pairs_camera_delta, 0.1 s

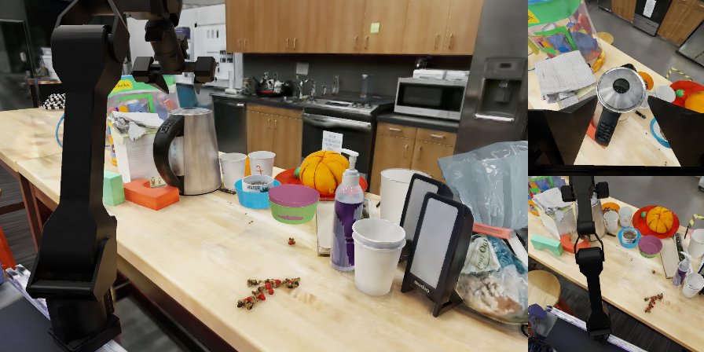R -204 -215 866, 4 46 89, 100 1 -5, 75. Camera 357, 0 -94 -33

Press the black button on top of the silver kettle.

position x=+0 y=+2 z=+9 grip=-7
